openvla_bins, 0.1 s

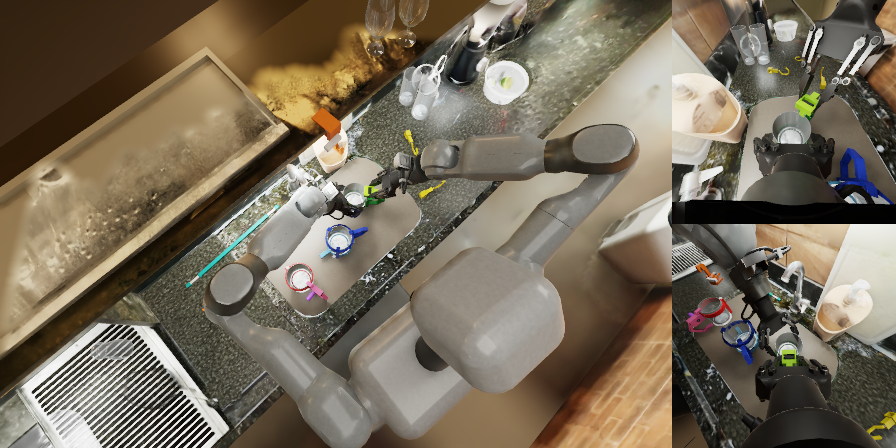R 110 -105 1235, -52 21 83, 6 -96 28, 34. L 64 -88 1306, 50 -14 85, 60 77 -22, 89. Camera 1272, 0 -29 -96

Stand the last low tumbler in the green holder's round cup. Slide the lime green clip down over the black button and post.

127 129 130 128 128 128 0 128 128 128 128 128 128 255
